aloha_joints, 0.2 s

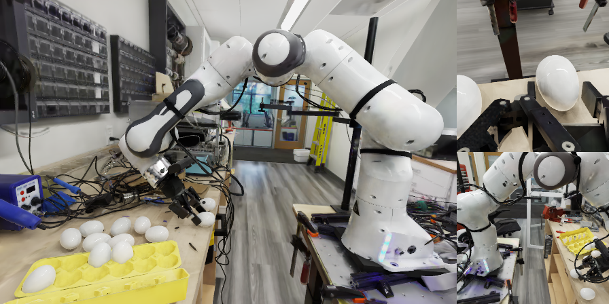R joints -16 49 7 -87 -5 90 1, 474 -83 27, -73 12 -68, 15 99 1, 54. Camera 368 566 383, 5 -98 -21, -100 -6 5
[-0.272, 0.864, 0.129, -1.510, -0.083, 1.563, 0.026, 0.61]

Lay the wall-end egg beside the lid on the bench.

[-0.267, 0.854, 0.124, -1.512, -0.082, 1.556, 0.031, 0.68]
